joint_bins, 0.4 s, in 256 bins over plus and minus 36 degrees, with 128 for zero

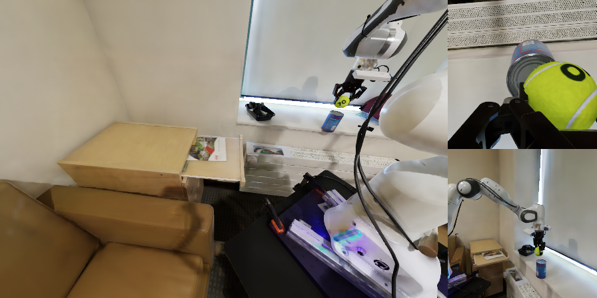R joints -59 31 1 -96 -1 128 -14, 365 -577 226, 1 -2 -100, 70 71 -1, 60. Camera 69 407 499, 63 -45 -64, -54 -84 6

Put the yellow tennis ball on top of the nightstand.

128 130 127 131 129 126 128 56
